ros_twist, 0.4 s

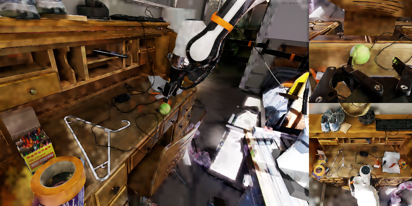R 491 -194 111, 15 -4 -99, 23 97 -1, 81. Camera 369 458 445, 25 -84 -48, -94 -32 7

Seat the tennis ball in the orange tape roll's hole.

twist: {linear: {x: -0.001, y: -0.031, z: -0.031}, angular: {x: 0.00, y: 0.00, z: -0.01}}
gripper: {position: 0.081}
